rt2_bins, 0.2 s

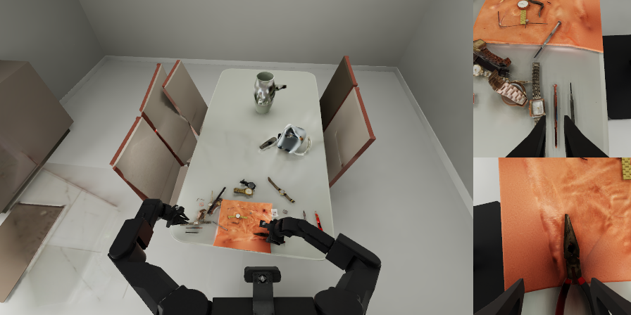R 386 -76 57, 10 46 -88, 98 -21 -1, 57. L 455 340 83, -1 -73 -68, -100 3 -1, 16. Camera -53 43 1200, 64 3 -77, 1 -100 -3

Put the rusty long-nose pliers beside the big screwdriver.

0 128 134 125 128 129 138 107 128 128 128 128 128 128 212
